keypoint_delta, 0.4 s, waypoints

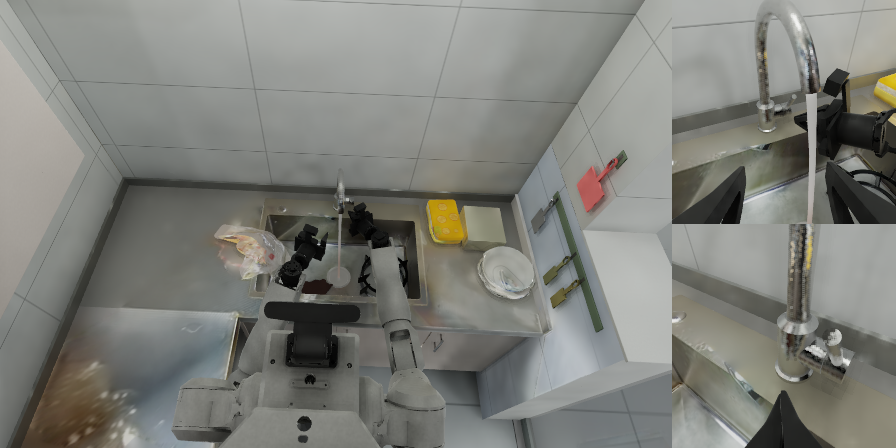R 84 1342 928, -51 28 81, 84 0 54, 0. L -34 1198 745, 40 25 88, 91 0 -41, 53. Camera 1629, 2 84 55, 100 -2 0

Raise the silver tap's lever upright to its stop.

R497488561499497501499497501 L540504546511479498504480505
